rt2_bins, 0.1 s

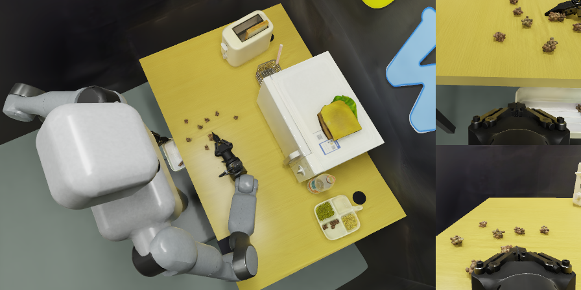R 309 168 5, -11 96 -25, 99 11 0, 0. L 113 240 -52, 68 -3 -73, 0 -100 4, 1. Camera 163 -211 1361, 10 23 -97, 91 -42 0

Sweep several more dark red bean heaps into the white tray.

0 123 130 127 128 128 128 255 128 128 128 128 128 128 255
